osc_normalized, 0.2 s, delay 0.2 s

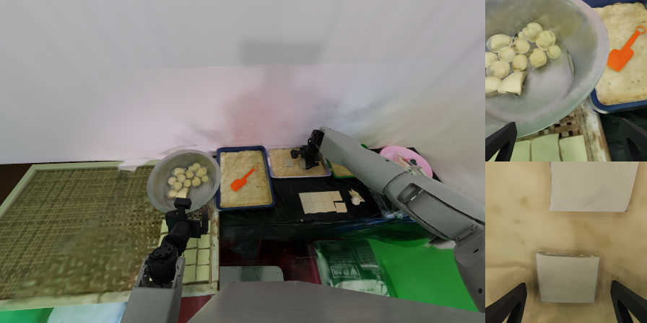R 657 -305 33, 0 0 -100, 100 7 0, 73. L 340 226 188, 78 -7 -62, -9 -100 0, 89. Base. Head 0 56. Camera 160 59 785, 55 -2 -83, -1 -100 2

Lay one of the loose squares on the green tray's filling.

[-0.054, -0.009, 0.176, 0.005, -0.005, 0.009, -0.63, 0.000, 0.000, 0.000, 0.000, 0.000, 0.000, -0.98, 0.000, 0.000, 0.003, 0.000, 0.000]
